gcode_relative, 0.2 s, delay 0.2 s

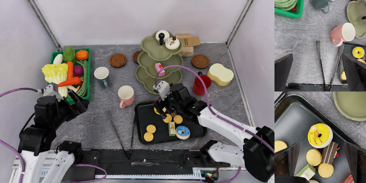R 246 -112 109, 56 51 -65, 74 -66 13, 85. L 176 267 230, 83 -8 -55, 22 -87 45, 92. Camera -167 -26 940, 50 5 -86, 2 -100 -5

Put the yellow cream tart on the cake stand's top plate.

T1 G91 G1 X1.1 Y0.0 Z-4.7
